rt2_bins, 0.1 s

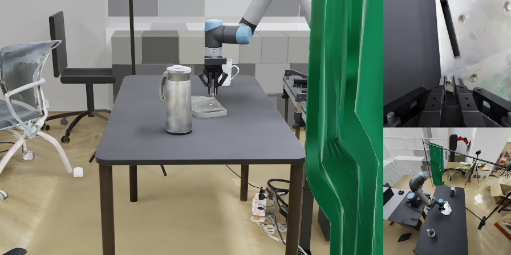R 501 4 56, -1 0 -100, 98 18 -1, 11. Camera 418 2327 614, 7 -95 -30, -100 -8 1

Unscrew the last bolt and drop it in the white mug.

0 128 128 129 127 128 169 255
